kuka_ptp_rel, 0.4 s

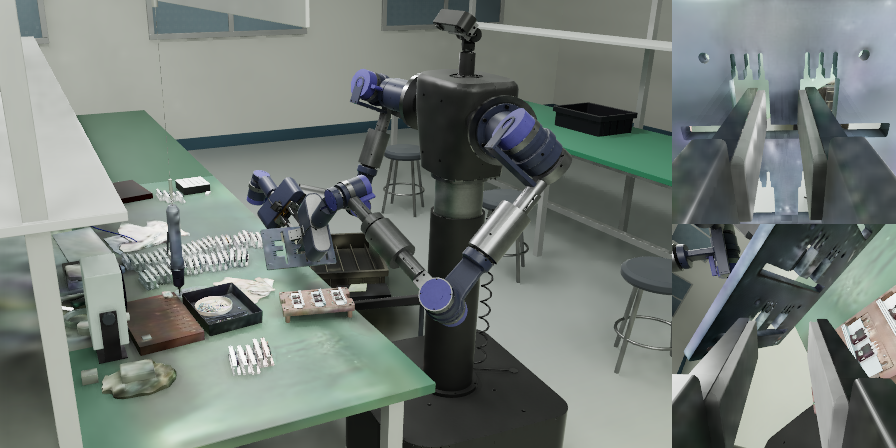R joints 111 -91 -62 -85 71 111 -28, 403 -127 207, -9 96 -25, 63 -13 -77, 21. L joints 47 76 -43 -100 -56 68 -72, 422 -19 195, 3 -75 -66, -3 -66 75, 14. Camera 936 1678 903, -32 -88 -34, -94 34 0

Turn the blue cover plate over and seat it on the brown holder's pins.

R: PTP_REL {A1 -1.26, A2 1.85, A3 -1.67, A4 -6.37, A5 -0.87, A6 -2.06, A7 -8.83}
R: GRIP(21.1)
L: PTP_REL {A1 -10.85, A2 3.20, A3 5.09, A4 1.33, A5 -1.85, A6 15.80, A7 -7.08}
L: GRIP(0.0)
